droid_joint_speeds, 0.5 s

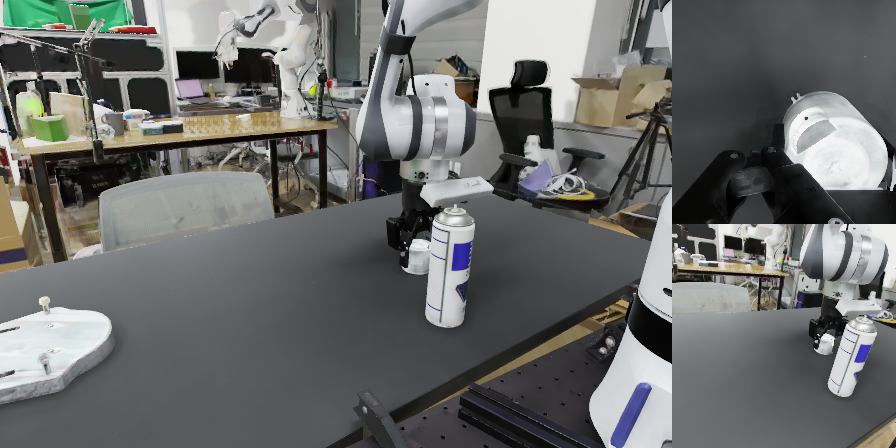R joints 12 28 -16 -136 28 162 -30, 481 -75 17, 0 0 -100, 0 100 0, 58. Camera -128 437 383, 82 -45 -35, -48 -88 0

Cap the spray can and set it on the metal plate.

[0.39, -0.66, -0.46, -0.24, -0.60, -0.37, 0.46, 0.79]
